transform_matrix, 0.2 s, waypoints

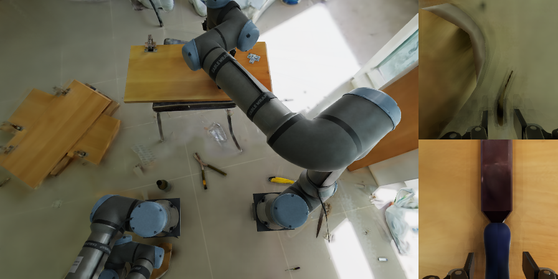R 592 -32 518, 1 0 -100, 12 -99 0, 56. L -201 437 32, 4 0 -100, -11 99 0, 31. Camera 11 21 1250, 33 0 -94, -5 -100 -2
right matrix: 0.993 0.117 0.007 0.592 0.117 -0.993 0.000 -0.032 0.006 0.001 -1.000 0.518; gripper: 0.056
left matrix: -0.994 -0.105 0.035 -0.201 -0.105 0.994 0.004 0.437 -0.035 0.001 -0.999 0.032; gripper: 0.031

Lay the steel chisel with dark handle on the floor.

right matrix: 0.993 0.116 0.001 0.591 0.116 -0.993 0.002 -0.031 0.001 -0.002 -1.000 0.496; gripper: 0.055
left matrix: -0.994 -0.103 0.037 -0.200 -0.103 0.995 0.005 0.436 -0.037 0.001 -0.999 0.016; gripper: 0.032
